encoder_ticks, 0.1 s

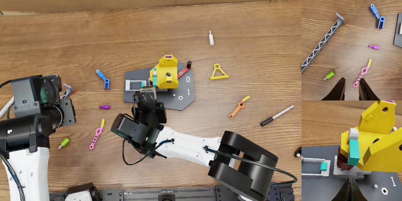R joints 62 109 63 -16 60 45, 321 39 114, 89 -16 -42, -9 -98 19, 1. L joints 10 63 69 -68 0 -1, 248 289 239, 45 8 -89, 15 -99 -1, 17. Camera 34 27 900, 33 2 -94, -4 -100 -4
2754,3290,2768,1868,2732,2556,1,2159,2770,2828,1272,2047,2041,17

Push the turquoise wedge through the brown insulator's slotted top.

2756,3290,2768,1866,2735,2558,1,2159,2768,2824,1267,2054,2039,15
